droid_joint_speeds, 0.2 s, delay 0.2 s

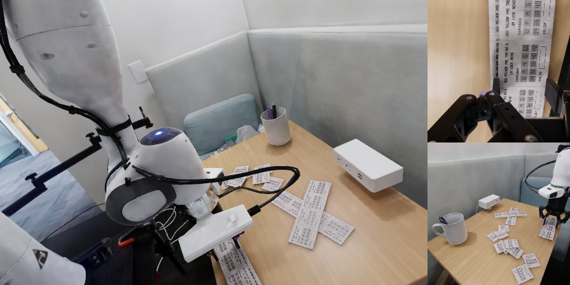R joints 2 34 -5 -155 -6 191 -87, 339 -14 21, -1 -1 -100, -100 1 1, 54. Camera 379 -370 503, 11 87 -49, 87 -32 -37

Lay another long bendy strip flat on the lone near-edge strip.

[0.01, 0.00, -0.02, 0.00, -0.04, 0.00, 0.03, 0.57]
